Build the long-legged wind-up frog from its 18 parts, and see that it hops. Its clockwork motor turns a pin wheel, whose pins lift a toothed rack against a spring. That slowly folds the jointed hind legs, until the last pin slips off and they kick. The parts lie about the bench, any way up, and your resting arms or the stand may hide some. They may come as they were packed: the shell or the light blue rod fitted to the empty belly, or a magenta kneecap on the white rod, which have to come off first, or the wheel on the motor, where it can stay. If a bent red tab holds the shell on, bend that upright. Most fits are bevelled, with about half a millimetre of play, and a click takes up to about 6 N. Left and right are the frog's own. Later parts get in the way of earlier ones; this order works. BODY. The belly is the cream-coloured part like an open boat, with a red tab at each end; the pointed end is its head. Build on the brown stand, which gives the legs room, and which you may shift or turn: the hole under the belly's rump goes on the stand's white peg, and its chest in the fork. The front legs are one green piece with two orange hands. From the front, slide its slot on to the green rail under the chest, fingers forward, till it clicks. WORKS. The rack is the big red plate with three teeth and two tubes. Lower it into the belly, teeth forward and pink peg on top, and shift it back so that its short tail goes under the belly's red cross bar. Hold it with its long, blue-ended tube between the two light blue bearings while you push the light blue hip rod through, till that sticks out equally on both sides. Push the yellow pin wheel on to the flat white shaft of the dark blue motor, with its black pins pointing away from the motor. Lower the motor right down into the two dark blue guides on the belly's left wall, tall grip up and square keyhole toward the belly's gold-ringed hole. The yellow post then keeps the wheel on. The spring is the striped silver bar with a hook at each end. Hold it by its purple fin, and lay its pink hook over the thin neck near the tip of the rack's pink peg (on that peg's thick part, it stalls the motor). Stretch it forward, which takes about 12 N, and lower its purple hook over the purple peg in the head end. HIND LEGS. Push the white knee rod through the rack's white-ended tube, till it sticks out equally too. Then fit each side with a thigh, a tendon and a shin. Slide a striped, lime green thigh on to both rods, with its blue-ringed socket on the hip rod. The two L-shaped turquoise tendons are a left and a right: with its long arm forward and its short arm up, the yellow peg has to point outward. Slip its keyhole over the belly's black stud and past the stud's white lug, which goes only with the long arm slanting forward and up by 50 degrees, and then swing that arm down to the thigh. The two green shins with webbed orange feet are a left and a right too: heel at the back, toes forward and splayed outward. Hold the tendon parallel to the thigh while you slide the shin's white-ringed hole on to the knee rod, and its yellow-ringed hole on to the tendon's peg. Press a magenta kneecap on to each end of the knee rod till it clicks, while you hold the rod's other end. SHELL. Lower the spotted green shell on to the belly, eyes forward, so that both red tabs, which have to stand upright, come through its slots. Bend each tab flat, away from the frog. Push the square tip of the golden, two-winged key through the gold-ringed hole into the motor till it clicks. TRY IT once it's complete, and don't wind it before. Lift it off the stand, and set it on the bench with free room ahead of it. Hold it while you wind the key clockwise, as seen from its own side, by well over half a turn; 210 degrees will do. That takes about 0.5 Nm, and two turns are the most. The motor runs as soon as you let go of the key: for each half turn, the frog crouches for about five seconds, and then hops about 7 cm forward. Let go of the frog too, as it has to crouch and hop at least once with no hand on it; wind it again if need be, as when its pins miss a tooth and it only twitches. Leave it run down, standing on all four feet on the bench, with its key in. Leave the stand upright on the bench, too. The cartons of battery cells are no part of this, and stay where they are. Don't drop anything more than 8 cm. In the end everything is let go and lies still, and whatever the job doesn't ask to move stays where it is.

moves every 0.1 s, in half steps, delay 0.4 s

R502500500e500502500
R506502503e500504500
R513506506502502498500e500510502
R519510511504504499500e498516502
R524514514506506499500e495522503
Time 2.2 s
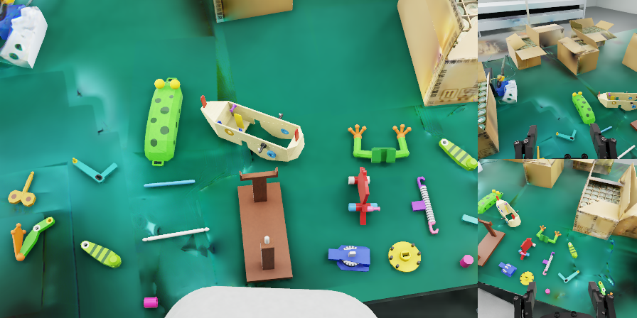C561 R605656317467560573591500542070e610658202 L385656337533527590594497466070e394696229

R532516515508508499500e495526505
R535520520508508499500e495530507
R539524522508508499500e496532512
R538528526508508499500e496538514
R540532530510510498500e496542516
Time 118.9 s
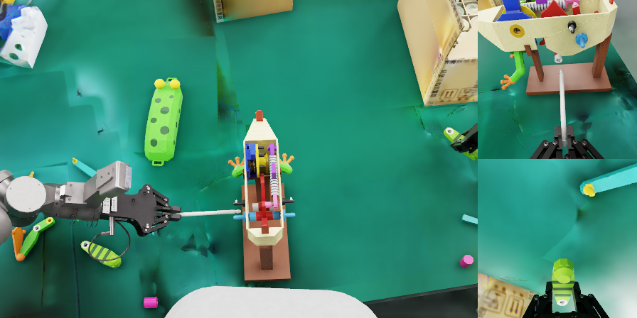C561 R595741386476593527426501432025e611645297 L461732348587549507505506400006e378654279

L501494504
L502496502
hold
hold
hold
R463494480479516515490 L508500501
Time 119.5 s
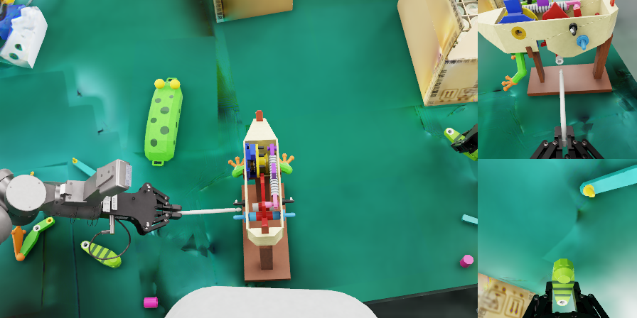C561 R595741386476593527426501432025e611645298 L461731348587549507505506400006e378654280

R427486460461534532490 L517500505502502500495
R405480459458538538490 L524500504
R409482458458538538490 L524500504502504500495
R411484458456538538490 L514500500
R411484458456538538490 L506500501
R410484456456538538490
R412484454456538538490
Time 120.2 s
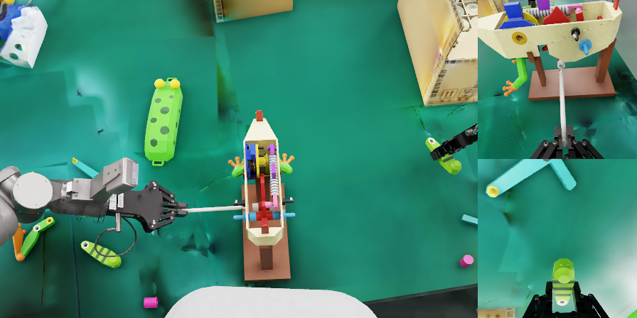C561 R581738377460591509416468456025e608645300 L464731349587549507504507400006e379654281

R412484454456538538490
R412486452454538537490
R413488446450540537490
R406486443448542538490
R402484440445544542490
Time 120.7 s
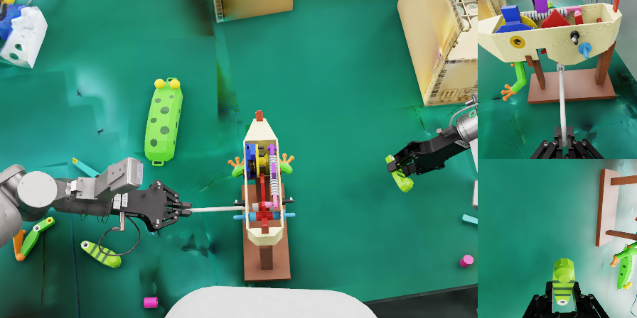C561 R557733366431572495428431506025e607650301 L466731349587549506503508400006e379654282

R400484438443546544490
R404486439445542542490
R412488440450538537490e523526471
R423494460470524524490e518534474
R431496473486510514490
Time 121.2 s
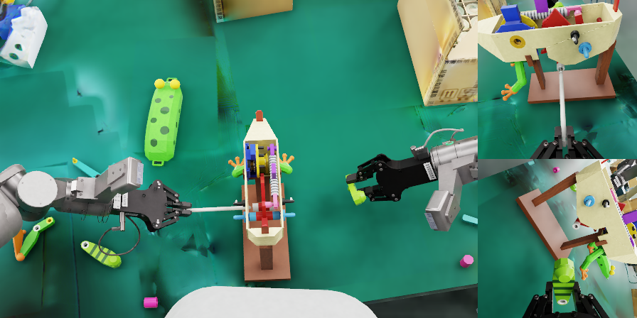C561 R535728356409543501465424555025e609648300 L465731349587549506503508400006e379654282

R458494494495504507490
R484496498
hold
hold
hold
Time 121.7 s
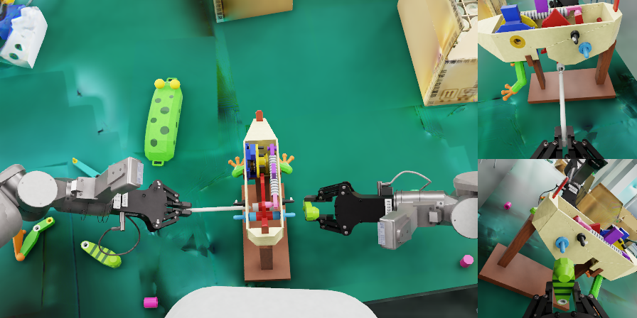C561 R516726346404523513497440580025e611651296 L465731349587549506503508400006e379654282

L502500498
L506500499
L510500500502500502495
L508500499
L509498497
L508500499
L510500498
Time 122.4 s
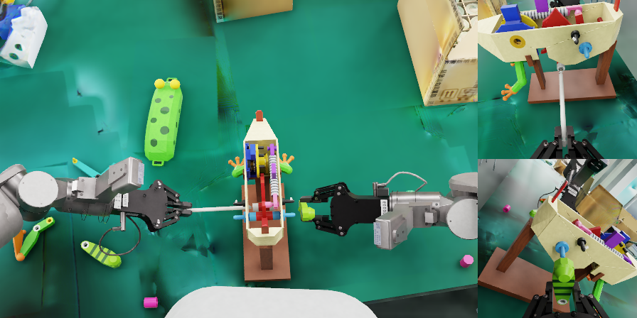C561 R515725346403522513497440580025e611652297 L466731349587549507503508400006e379654282

L508500499
L508500499
L508500499
L510500500
L508500499
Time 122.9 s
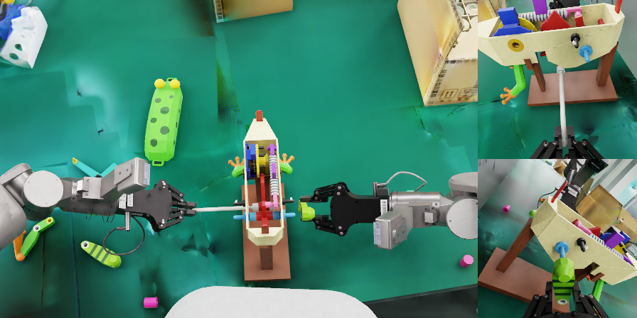C561 R515725346403522513497440580025e611652297 L468731349586550507503509400006e380654282

hold
hold
hold
hold
L512500500
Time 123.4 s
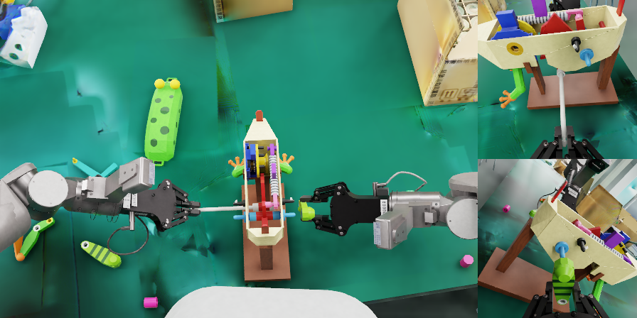C561 R515725346403522513497440580025e611652297 L469731349586550507503508400006e380654283

L524500500
L531500499
L531500499
L531500499498500498495
L531500499
L531500499
L531500497
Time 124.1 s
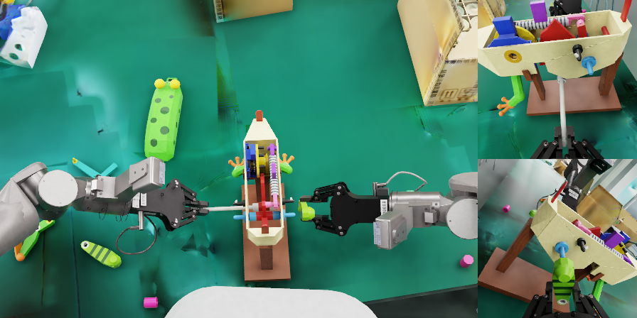C561 R515725346403522513497440580025e611652297 L474731349586550507503509400006e381655284

L525500498
L519500497
L510500498
L507500497
hold
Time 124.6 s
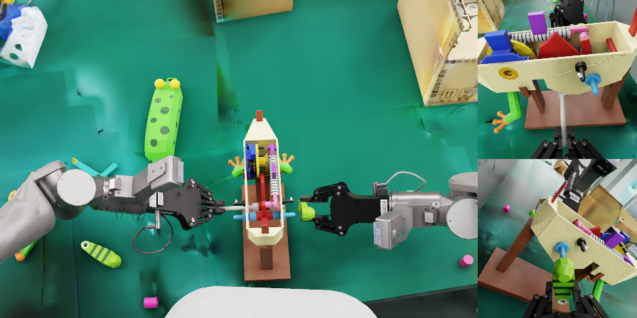C561 R515725346403522513497440580025e611652297 L482731350587550507503508400006e383655287

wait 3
R490502500
R480502501
R484502500
R494500499e505510493
Re508510489
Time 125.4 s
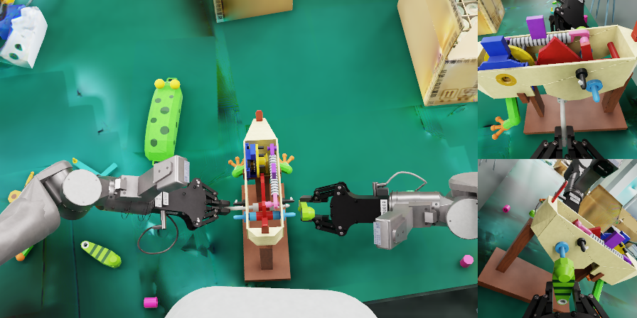C561 R514725346403522513498440580025e611652297 L483731349587549507503508400006e384656288

hold
hold
hold
hold
R498502498
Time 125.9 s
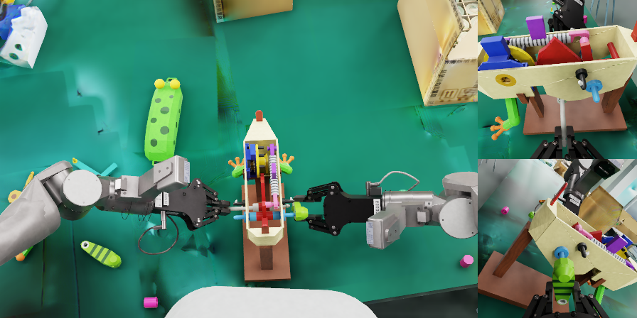C561 R512725347403522513497440580025e610653297 L483731349587549507503508400006e384656288

R496502497
R493500495498498498490
R492500497
R492498497e505514491
R490498496e506518489
R500500500
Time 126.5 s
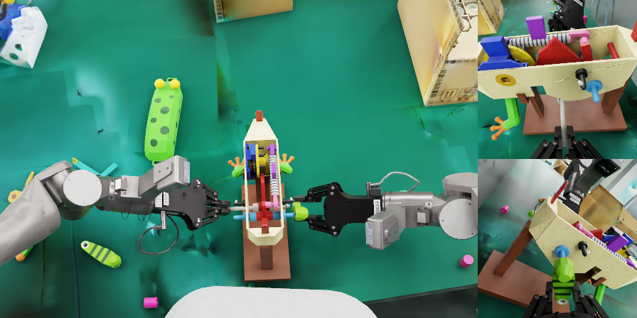C561 R512726347404523513497441580025e611654297 L483731349587549507503508400006e384656288

R500500500
hold
hold
hold
R502498500
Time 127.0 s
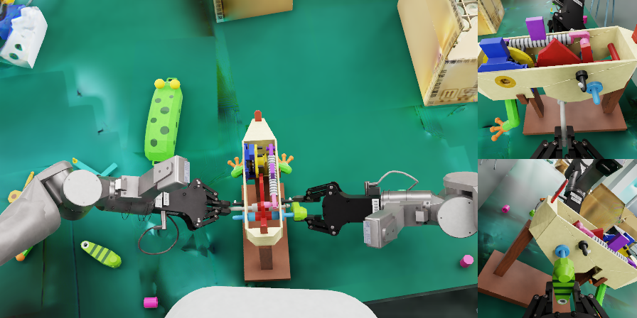C561 R512726347404524513496441581025e612655295 L483731349587549507503508400006e384656288

R508498499
R506500499
R506500501
hold
hold
hold
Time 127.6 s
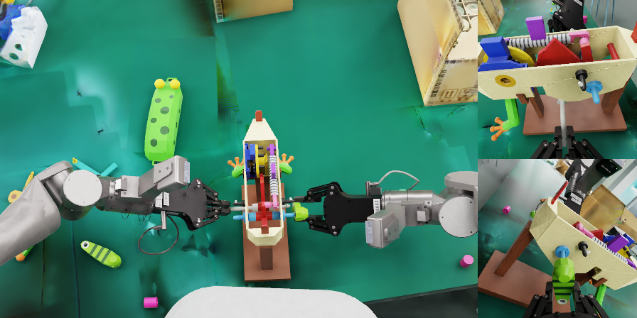C561 R512726347404523512496441581025e612655295 L483731349587549507503508400006e384656288

hold
R500500498500502500490
R499498496
R497498495
hold
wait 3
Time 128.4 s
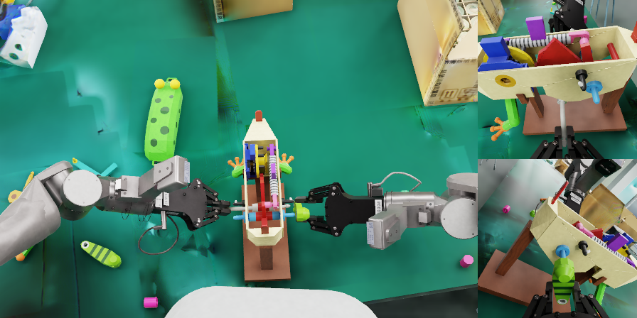C561 R513726346404523513497441581025e612655294 L483731349587549507503508400006e384656288

hold
R498500502
R494500501502502500490
R492500501
R492500497
R494500499
R492500499
R492500499
R492500499
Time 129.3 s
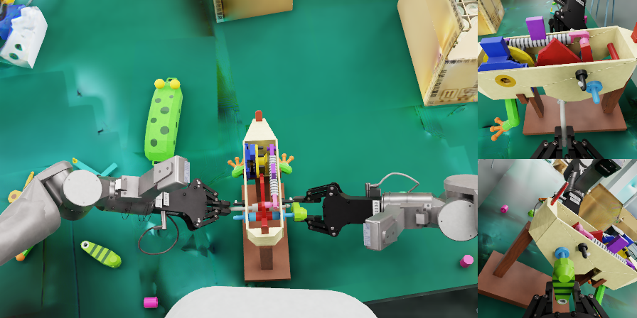C561 R512725346404523515498440580025e612655294 L483731349587549507503508400006e384656288

R490500500
R490500500
R492500501
R494500499
R494500499
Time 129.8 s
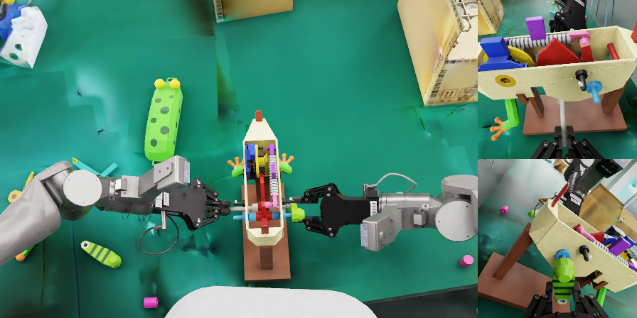C561 R510725346404523514498440580025e612655295 L483731349587549507503508400006e384656288

R492500501
R490500500
R490500500
R492500501
R494500499
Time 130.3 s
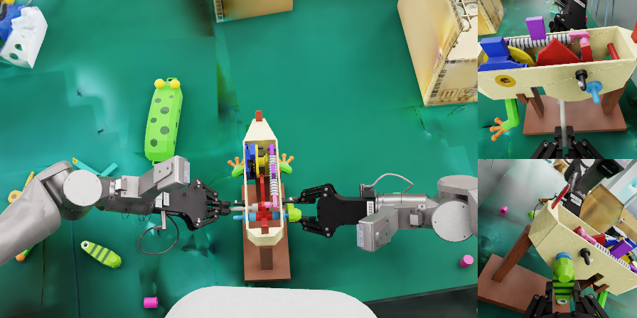C561 R509725346404523514498440580025e612655295 L483731349587549507503508400006e384656288

R496500499
hold
hold
hold
R500500500
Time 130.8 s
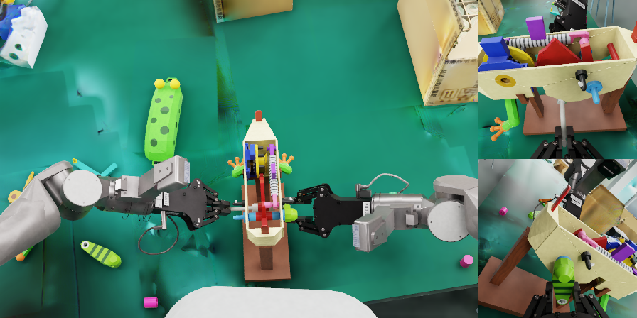C561 R508726346404523514498440580025e611656296 L483731349587549507503508400006e384656288

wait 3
R500500500500500500514
R500500500500500500512
R527494496500500500508
R556488492
R587500497490510484500
R603512500483518469500
R613514505476526458500
R616518510471532451500
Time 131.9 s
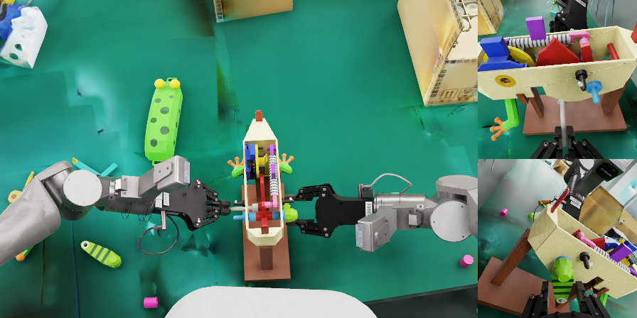C561 R510724345404522514498440580035e613654293 L483731349587549507503508400006e384656288

R616516510469534449500e538478413
R614516512469534449500e525490431
R611514513471534451500
R612516511469532449500
R612518511469532449500
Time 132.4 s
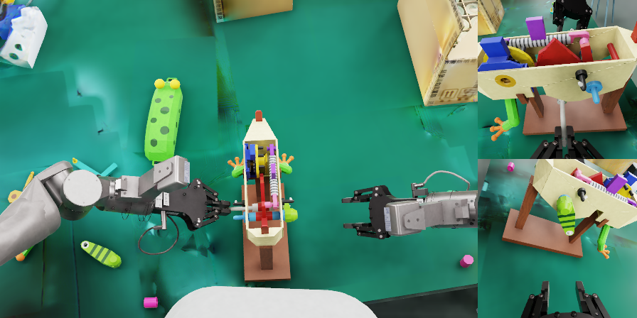C561 R537731346422559523497461592035e623645278 L483731349587549507503508400006e384656288

R611518515471530449500
R613522513470530447500
R616524512468532446500
R614526510468532446500
R616526510468530446500
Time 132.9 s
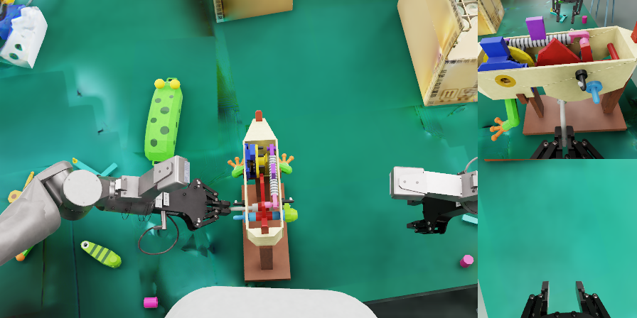C561 R567737347467593517515488598035e625641273 L483731349587549507503508400006e384656288

R570518507481516467500
R524508504494504489500e490512515
R507502497e505512497
R502502498
R504502499
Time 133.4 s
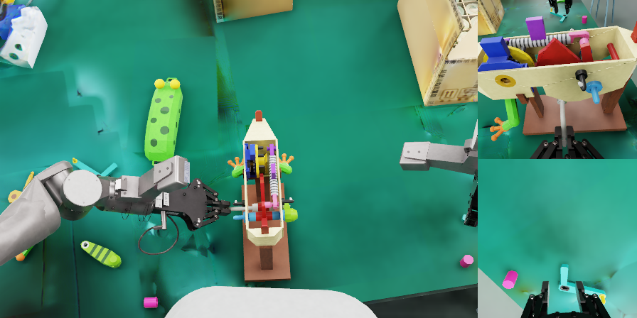C561 R595743349512599492539502592035e617637290 L483731349587549507503508400006e384656288

R504500499
R504500499
hold
hold
hold
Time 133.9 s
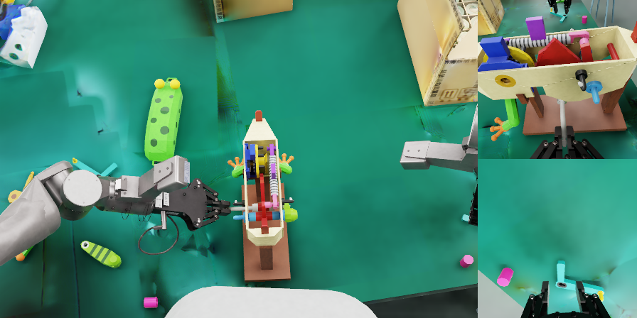C561 R596744349515598490540503592035e615639292 L483731349587549507503508400006e384656288

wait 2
R505520497500500500492
R509540493502500502492
R507546491500500502489
R505540493500500502493
R500522498
R498506500
R496500501500500500479
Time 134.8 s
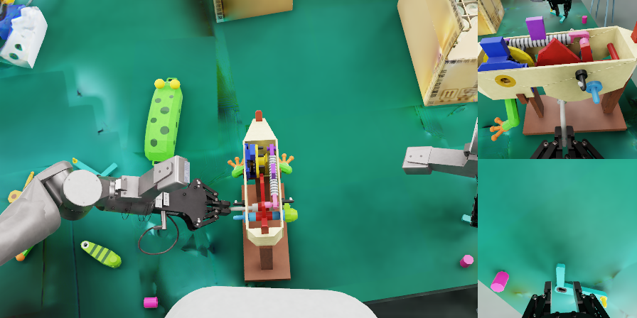C561 R599750348515598491540503592026e615640292 L483731349587549507503508400006e384656288

R496500501500500500479
R496500501500500500490
R498500502500500500491
R498500502500500500491
R498500502500500500491
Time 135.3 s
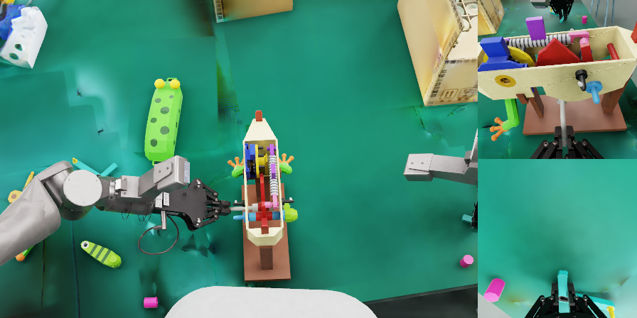C561 R599752348514599491540503592011e616642292 L483731349587549507503508400006e384656288

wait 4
R500472500
R498442500
R467432501514486516491
R439438499528474531491
R418448491534468540491
R406452492538464544491
R403456489540462545491
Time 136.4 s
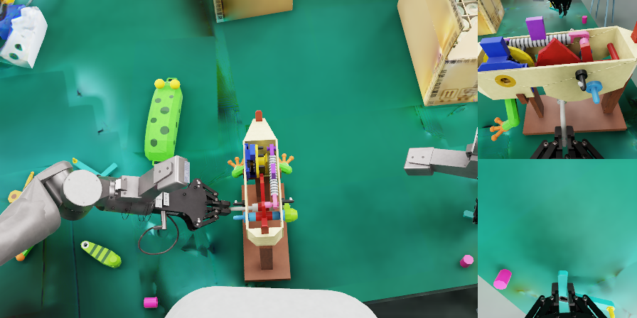C561 R597746348513599492538503592011e617640289 L483731349587549507503508400006e384656288

R405458487540464545491
R405460485538464544491
R405460485538462544491
R407462484538462544491
R410466480536464544491
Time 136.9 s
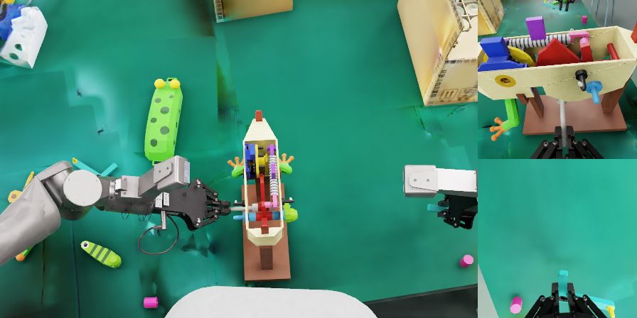C561 R575733347474594522510480597011e627642267 L483731349587549507503508400006e384656288

R412470480534464542491
R410472482534462542491
R408472482536460542491
R408474480534460540491
R406474477534460542491e465532596
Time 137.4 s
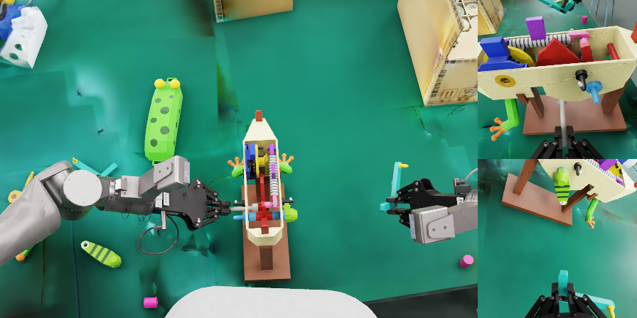C561 R547720345427558535493442581011e628645261 L483731349587549507503508400006e384656288

R404472479534460542491e455550596
R417488485520474527491
R429500491506488511491
R462502494
R486498496
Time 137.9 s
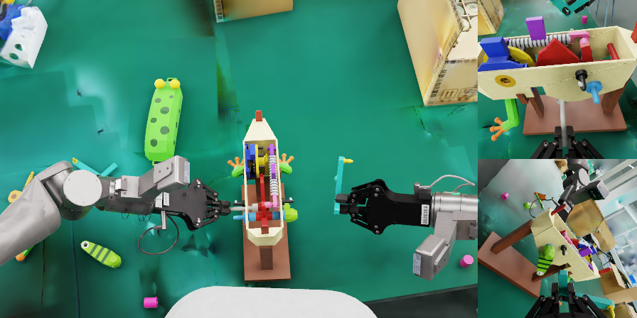C561 R525710342404518520496417555010e624647277 L483731349587549507503508400006e384656288

hold
hold
R490502498498492490491
R480504499495486479491
R484494502498490486491
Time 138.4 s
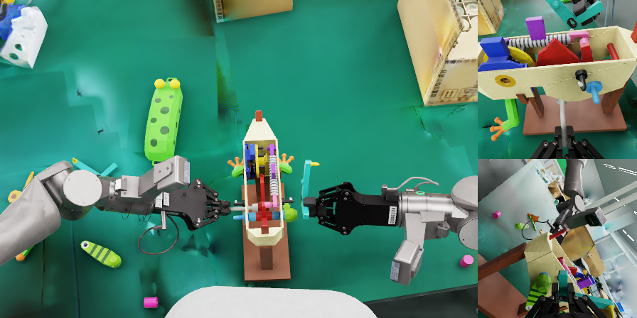C561 R514709340401508512499413550010e618652287 L483731349587549507503508400006e384656288

R494492499
hold
R501502496
hold
hold
hold
